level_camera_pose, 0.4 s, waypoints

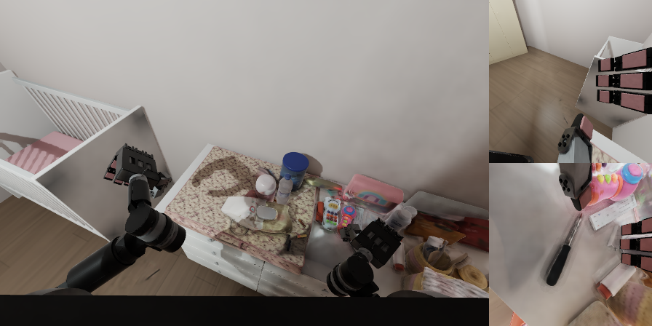R 479 821 335, -3 42 91, 90 41 -16, 102, tips -32 88 164, 28 195 215, 23 221 191, 25 241 160. L -385 584 415, 9 91 40, 92 8 -39, 61, tips -25 -98 158, -22 -160 172, -29 -182 148, -27 -201 120. Base. Camera 862, 1 73 68, 100 -1 0
R620705334497542591590541484102t500500500i500500500m500500500r500500500 L404646354509591540592508461061t500500500i500500500m500500500r500500500 B500500500

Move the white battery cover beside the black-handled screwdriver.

R620706334497542591590541484102t501500500
